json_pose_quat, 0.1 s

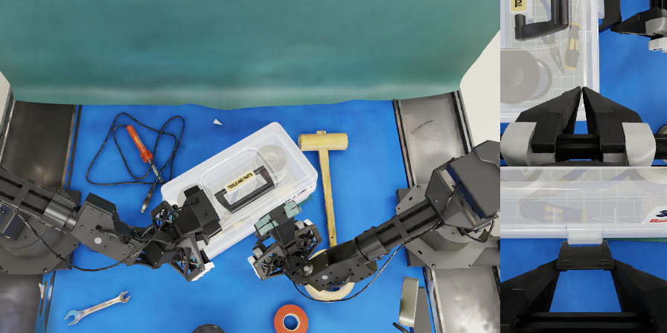R -33 -65 70, 55 32 -77, 53 -85 2, 47. L -53 71 158, 30 -48 -82, -86 -51 -2, 0. Camera -282 2 1018, 40 -2 -91, -2 -100 2
{"right": {"position": [-0.033, -0.065, 0.070], "rotation": [0.083, -0.903, -0.263, -0.328], "gripper": 0.047}, "left": {"position": [-0.053, 0.071, 0.158], "rotation": [0.141, 0.828, -0.474, 0.264], "gripper": 0.000}}

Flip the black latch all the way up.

{"right": {"position": [-0.034, -0.060, 0.088], "rotation": [0.091, -0.903, -0.264, -0.325], "gripper": 0.043}, "left": {"position": [-0.050, 0.073, 0.155], "rotation": [0.133, 0.834, -0.469, 0.260]}}
